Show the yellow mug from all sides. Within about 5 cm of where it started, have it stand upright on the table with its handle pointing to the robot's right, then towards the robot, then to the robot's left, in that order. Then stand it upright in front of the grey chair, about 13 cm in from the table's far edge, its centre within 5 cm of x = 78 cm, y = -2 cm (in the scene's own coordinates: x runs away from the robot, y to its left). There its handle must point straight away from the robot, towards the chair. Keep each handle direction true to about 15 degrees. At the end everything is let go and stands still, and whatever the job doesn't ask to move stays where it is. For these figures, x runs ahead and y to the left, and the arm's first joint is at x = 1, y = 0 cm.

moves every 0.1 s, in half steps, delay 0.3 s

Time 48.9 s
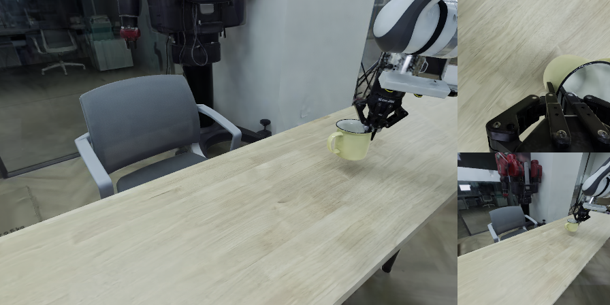C530 R592588416486599501403486518010e618455321

R426470473504542504491
R422470474504542504491
R419470474506544503491
R425468477506542503491
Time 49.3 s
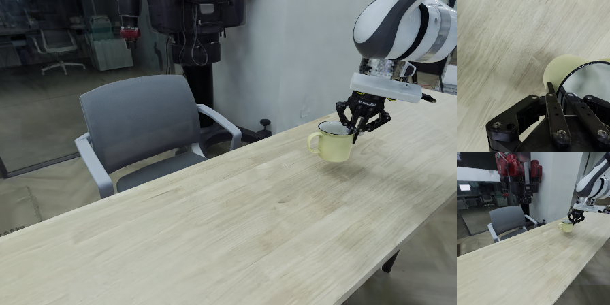C530 R579588412487599503408486536010e611454318

R419468474506544503491
R416468474504546504491
R423470478504542504491
R419470480504542504491
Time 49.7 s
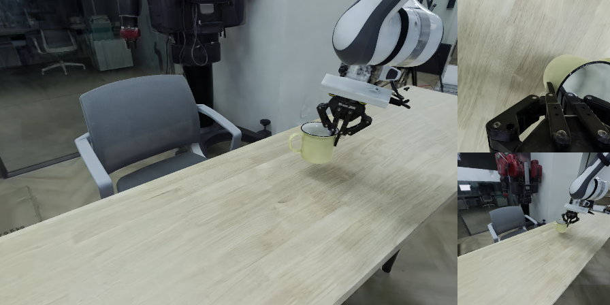C530 R567588409488599506416487552010e604453316

R416472483504544504491
R419474485504542504491
R412476490506544506491
R408478494506544506491
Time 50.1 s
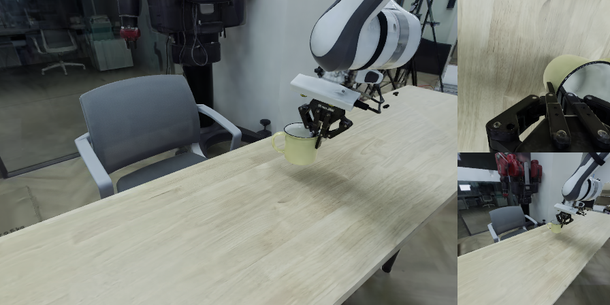C530 R555588405491599508427487567010e596453312

R409482498506542506491
R405484500504542504491
R404486498504544504491
R408486500501542504491
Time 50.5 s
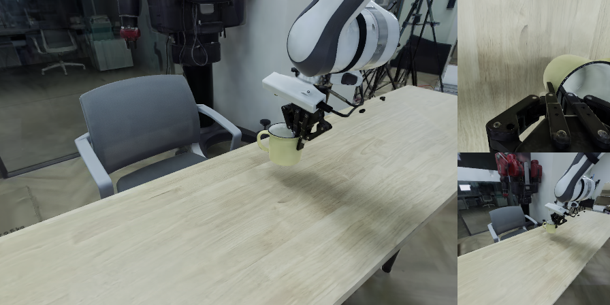C530 R542586401493599511441487580010e589454308

R405492500501542504491
R402496500501542504491
R418498504501536504491
R421512504501534504491
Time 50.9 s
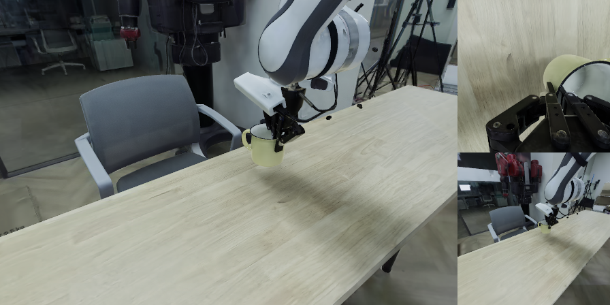C530 R529586399495599514458485589010e581458305

R425520505501532504491
R442516508501526504491
R451522508501522504491
R460524509500518506491
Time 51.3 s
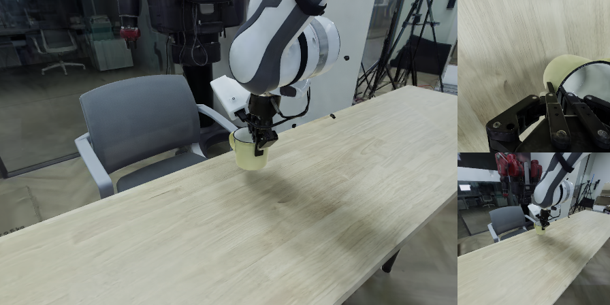C530 R518589398498599515472485595010e574463303

R466520509500516506491
R472516509500512506491
R476512507501510504491
R479508507501508504491
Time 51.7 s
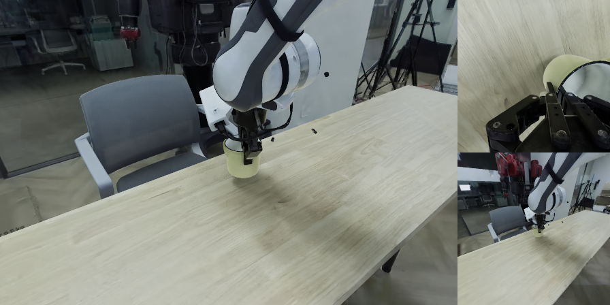C530 R513595397499599515480485597010e570469303

R479504507500508506491
R482498507500506506491
R482496507500506506491
R485498507500506506491
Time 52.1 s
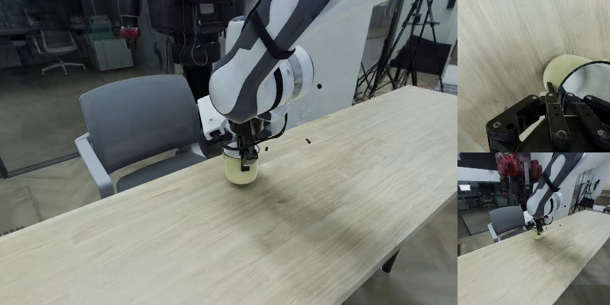C530 R512600397499599515482485597010e569473304

R486502506500506506491
R487502504500506506491
R489502503500504506491
R489502503500504506491
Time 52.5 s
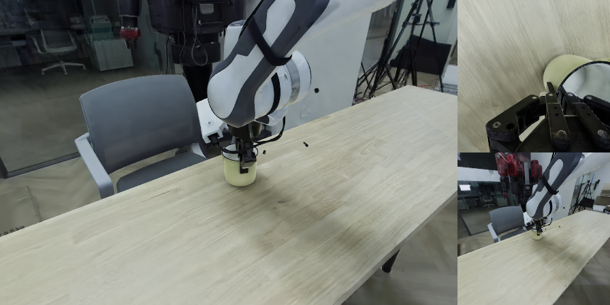C530 R511601398499599516482485597010e568475304

R489502503500504506491
R489502503500504506491
R489502503500504506491
R492502503
R493502501
R496502501
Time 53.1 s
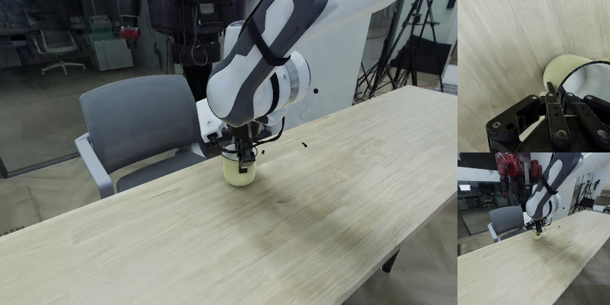C530 R511601398498599515484485597010e568475304

hold
hold
hold
hold
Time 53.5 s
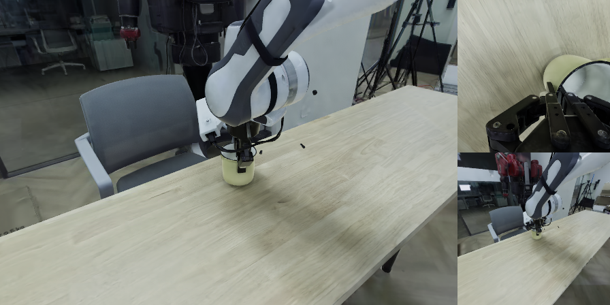C530 R510601398497599516485484598010e568476304

R500500500500500500528
R501500499500500500528
R501500499500500500527
R501500499499500499517
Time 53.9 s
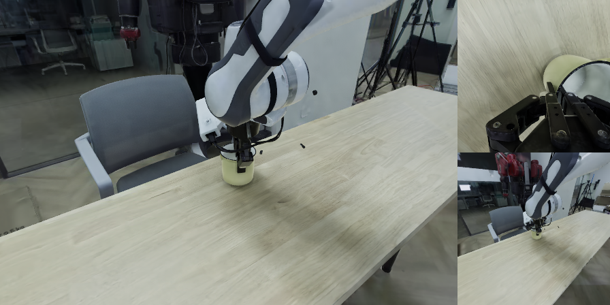C530 R510601399497599516484484597011e568476304

R501496499499500499508
R501494499
R501494499
R503496497
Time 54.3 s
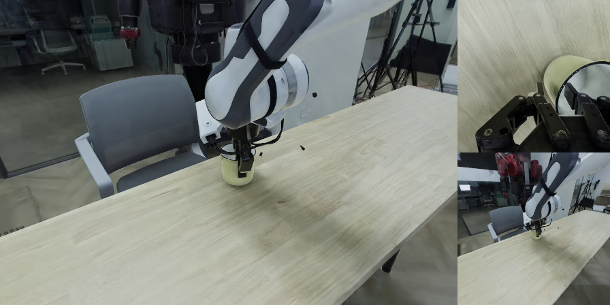C530 R510602399497599516484484597038e568476304

R506496497
R506498497
R504498496
R503496497
R501482496
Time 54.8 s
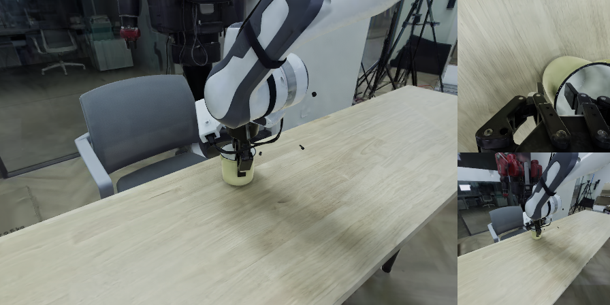C530 R509601399497599516484484597038e568476304

R501468496
R503438494500500500508
R504414490500500500508
R507392484500500500524
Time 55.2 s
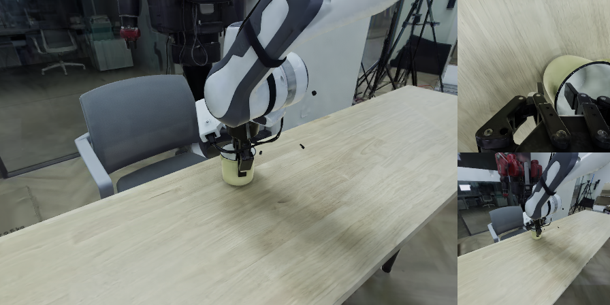C530 R510600399497599516484484597038e568475304

R511380477499500499518
R515386473500500497536
R519396471500500497526
R521422473500500497523
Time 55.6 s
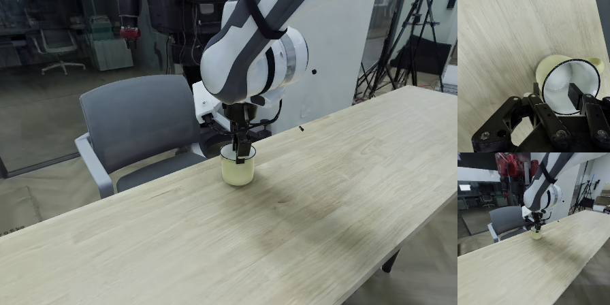C530 R508587400496599516484484597058e569469302

R521444476499500496513
R521470481
R520488486
R517498488
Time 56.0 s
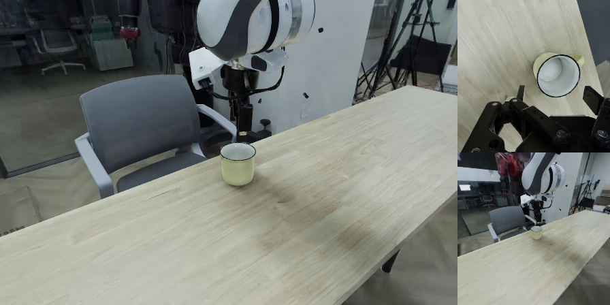C530 R508573398496599515484484597089e572461298

R515500490
R514498491
R513498493
R510496493
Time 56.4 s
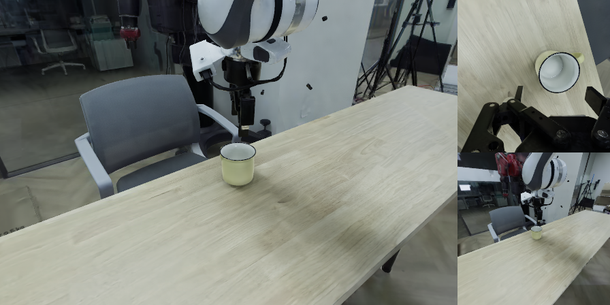C530 R509571397496599514484485598089e573459297

R504496496
R501496499
hold
hold
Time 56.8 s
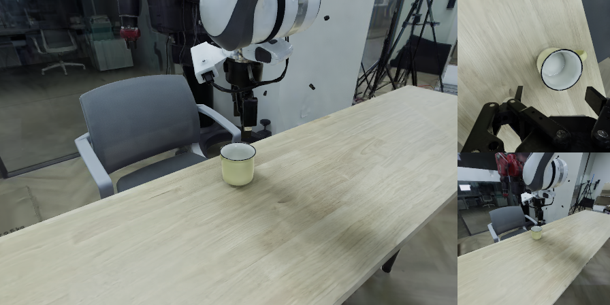C530 R510571396498599514483485598089e573458297

R499502504
R497502503
R497502503
R497502503
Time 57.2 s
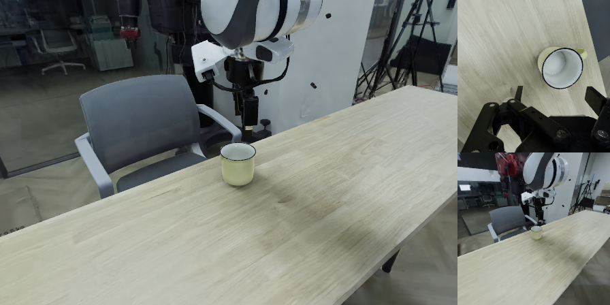C530 R510571396498599515484485598089e574457296

hold
hold
hold
hold
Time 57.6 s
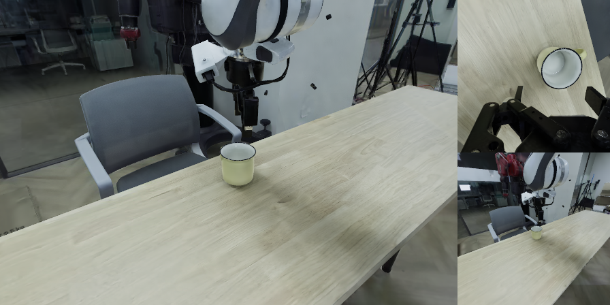C530 R510571396498599515484485597089e574457296

hold
hold
hold
hold
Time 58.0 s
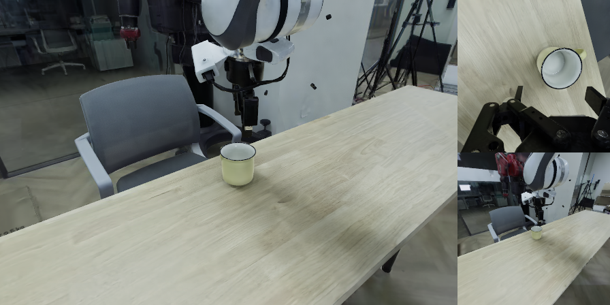C530 R510571396498599515484485597089e574457296

hold
hold
hold
hold
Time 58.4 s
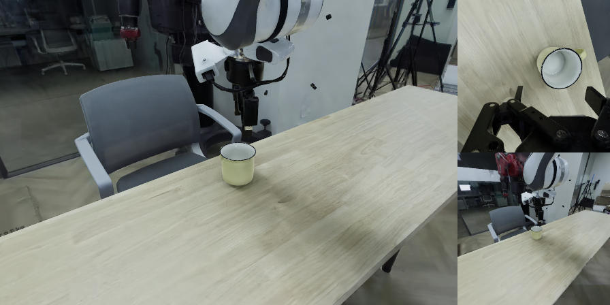C530 R510571396498599515484485597089e574457296

hold
hold
hold
hold
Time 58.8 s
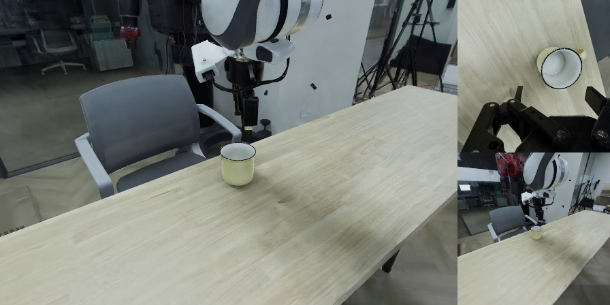C530 R510571396498599515484485597089e574457296

done
